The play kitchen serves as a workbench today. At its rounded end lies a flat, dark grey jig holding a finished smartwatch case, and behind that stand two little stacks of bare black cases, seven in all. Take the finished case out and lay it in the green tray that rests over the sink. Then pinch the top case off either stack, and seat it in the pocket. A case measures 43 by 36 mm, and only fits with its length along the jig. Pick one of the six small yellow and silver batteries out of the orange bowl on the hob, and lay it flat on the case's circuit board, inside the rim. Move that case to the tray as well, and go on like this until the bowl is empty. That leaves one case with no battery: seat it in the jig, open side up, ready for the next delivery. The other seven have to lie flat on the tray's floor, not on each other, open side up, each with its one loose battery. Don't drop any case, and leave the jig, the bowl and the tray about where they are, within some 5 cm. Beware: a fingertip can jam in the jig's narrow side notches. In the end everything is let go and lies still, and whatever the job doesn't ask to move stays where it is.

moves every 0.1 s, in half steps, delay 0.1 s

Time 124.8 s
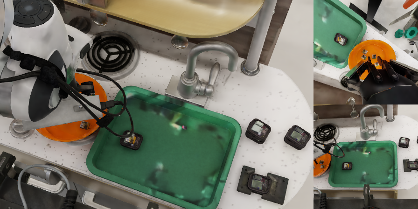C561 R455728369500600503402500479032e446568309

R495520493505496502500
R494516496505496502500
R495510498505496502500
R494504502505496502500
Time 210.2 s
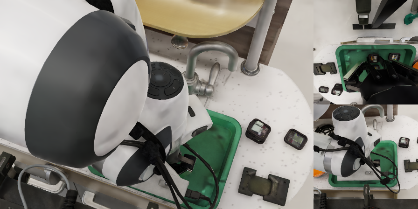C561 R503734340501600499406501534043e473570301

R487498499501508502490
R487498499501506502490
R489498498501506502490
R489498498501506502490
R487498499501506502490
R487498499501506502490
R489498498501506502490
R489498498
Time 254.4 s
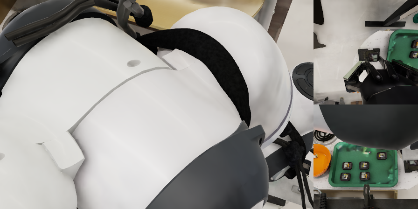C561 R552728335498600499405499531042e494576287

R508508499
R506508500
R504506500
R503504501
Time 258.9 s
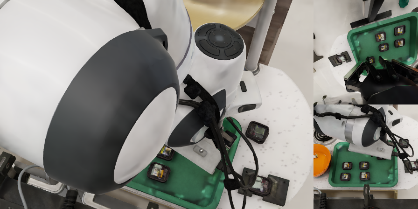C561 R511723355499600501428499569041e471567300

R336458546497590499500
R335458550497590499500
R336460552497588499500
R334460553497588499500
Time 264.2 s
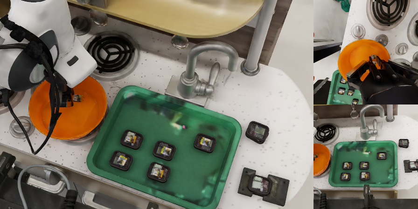C561 R455731381500600500499500600017e431577313

R498502490498502501491
R498502490497502499491
R498502490497502499491
R498502490
R498502490
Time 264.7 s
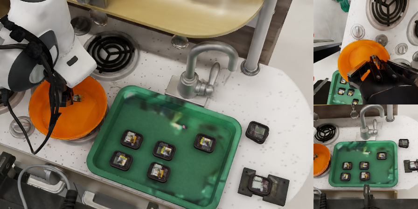C561 R455731381500600500499500600017e431576313

R498502490
R498502490
R498496490
R498488490
R498478488
R498468488
R498450488
R499434485
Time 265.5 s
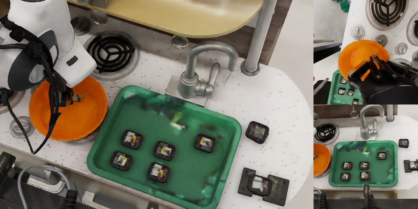C561 R455729381499600501500499600017e432574312

R515406477497496499490
R534384466497494499490
R575398443495480498490
R608418424493466498490
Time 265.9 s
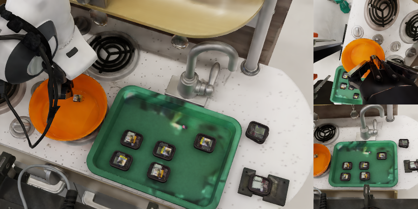C561 R458720381500600503499497600017e434568309

R642452407493446498490
R665478398493430498490
R673492399496420500490
R670498407498416501490
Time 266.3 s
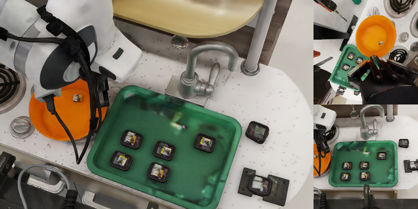C561 R482716369500600500471500596017e446562305

R664500414498414501490
R660498419500412500490
R659500422500412500490
R660502426500412500490
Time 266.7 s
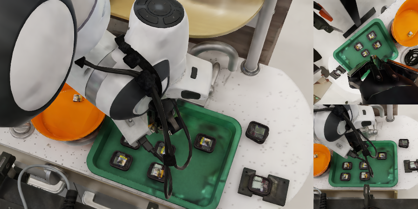C561 R508718355499600499436500576017e466562300

R665506428500412500490
R669510433502414499490
R667518434500428500490
R665526434497444499490
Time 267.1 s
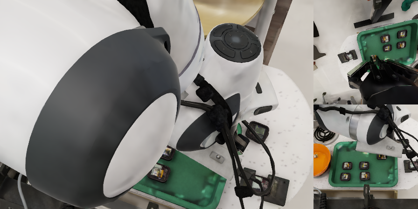C561 R536719341500600501410500543017e483566291

R638544447496462500490
R610560462496476501490
R566564483496484501490
R535562497496488501490
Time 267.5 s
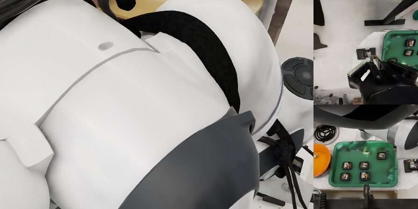C561 R551724334500600502406500535017e493571287

R517548504496490500490
R509532507496490500490
R510518505496492500490
R513510501497492497490
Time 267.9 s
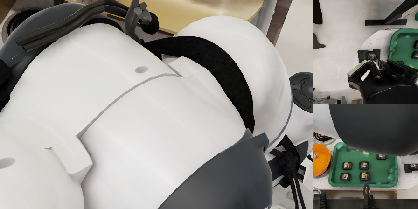C561 R552731335499600502406499534017e495577287

R515506499495492498490
R512504498495492498490
R512504498495492498490
R511504496495492498490
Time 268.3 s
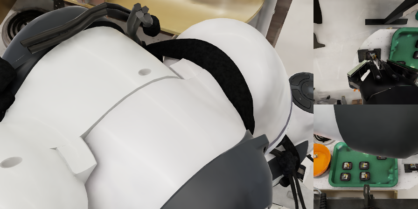C561 R552731335499600502406499534017e496578287

R509504495495492498490
R509504495495492498490
R509502495496494500490
R509502495
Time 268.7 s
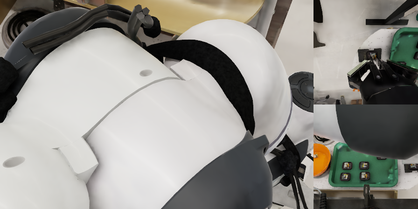C561 R552732335500600501405499531017e496579287

R506500493
R504500494
hold
hold
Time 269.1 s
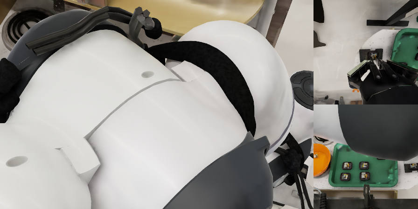C561 R553732335500600500405500531017e496579287

hold
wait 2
R498500501500500500537
R498502501500500500537
R498504494500500500536
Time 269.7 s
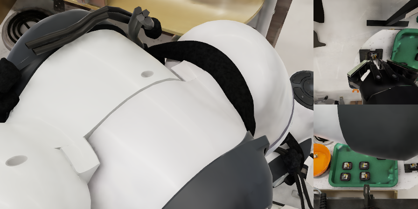C561 R553732335499600500405500530030e496580288

R496508489500500500528
R496510491500500500519
R497512493502500499510
R499512496
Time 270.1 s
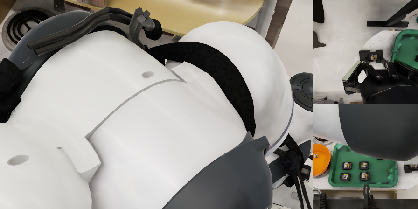C561 R553733334499600499405499530054e496580288

R499510498
R500510500
R503508501
R503506503
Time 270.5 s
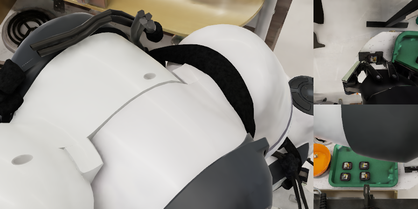C561 R552735333498600498405499530054e496581288

R505504502
R506502504
R506502504
R503502503
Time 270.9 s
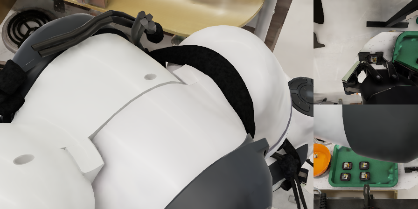C561 R553735333499600499405500530054e496581288

hold
hold
hold
hold
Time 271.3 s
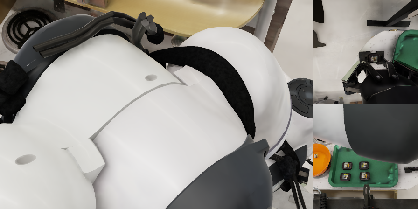C561 R553735333500600500405500530054e496581288

hold
R497500499500502500495
R496498501500502500495
R496500500500502500492
R496500500
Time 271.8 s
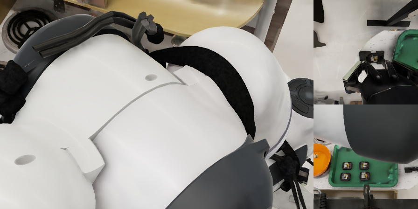C561 R553735334500600500405500530049e496581288

R496500500500502500486
R495500498500502500490
R489494494500502500491
R485486489499502503492
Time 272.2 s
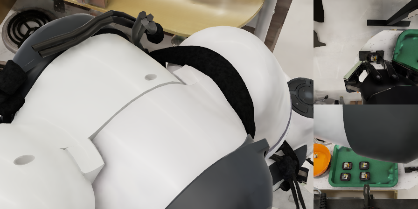C561 R553735334501600500405501530043e496581288

R485476489499502503492
R485464489499502503492
R484452491
R483440494
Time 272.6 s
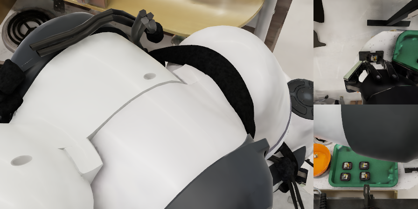C561 R552734333501600500405501530043e496579287

R462428506
R438420517499504503490
R395430538499506503490
R360444554499510503490
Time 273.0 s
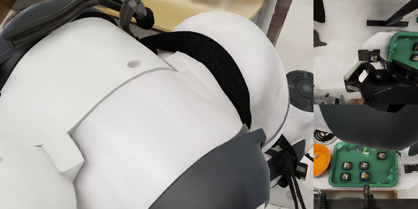C561 R546726336501600501405501530043e491573289

R349468558499512503490
R352490555498514501490
R388516537498512501490
R425536522498512501490
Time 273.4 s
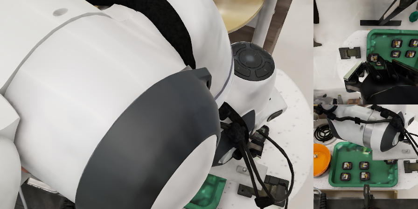C561 R527726345500600500405500533043e485570293

R466538507498510501490
R493538498500508500490
R504530500500508500490
R508520505500508500490
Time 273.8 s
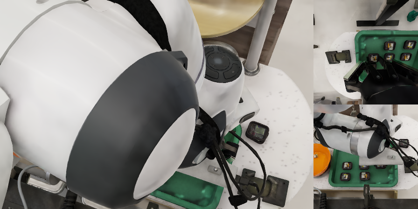C561 R522732344500600500406500534043e482572296

R508512510500506500490
R507508512500506500490
R507506512
R507506512
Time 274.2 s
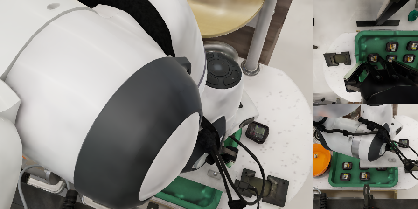C561 R522734344500600500406500534043e483574297

R504504511
R504502511
R504502511
R504502511
R504502511
R504502509
